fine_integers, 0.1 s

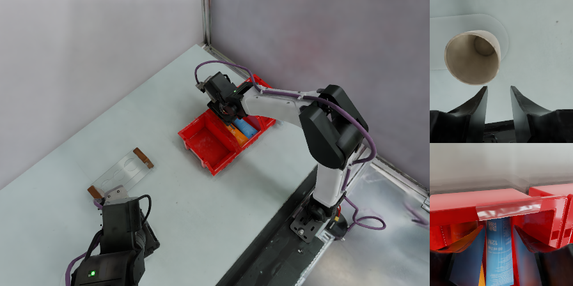R 420 -364 37, 41 -30 -86, -7 -95 30, 37. L 295 105 149, 41 -3 -91, -25 -97 -8, 29. Camera 153 -18 764, 29 -28 -91, -72 -70 -1
41978,-36414,3668,27625,16,6143,3655,29537,10521,14945,-30218,4072,-6496,2931

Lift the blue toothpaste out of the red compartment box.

41903,-36616,2828,27711,315,5817,3736,29538,10522,14955,-30220,4070,-6512,3044
